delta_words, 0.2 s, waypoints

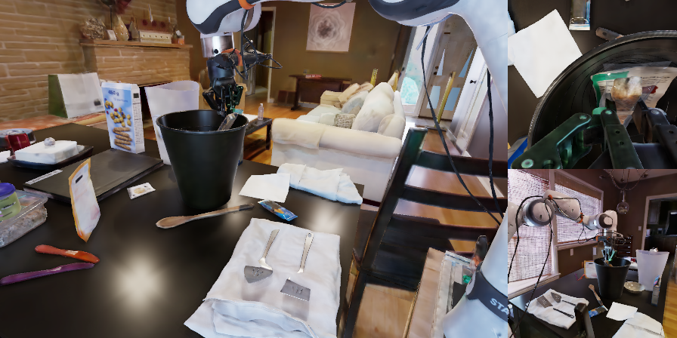R -70 194 796, 14 99 -1, -71 9 -70, 22. Camera 479, 2 41 91, 100 -4 0

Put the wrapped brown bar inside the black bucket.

R left 18 down 40 away 21 tipaway 1 cw 2 tipleft 1 close 22
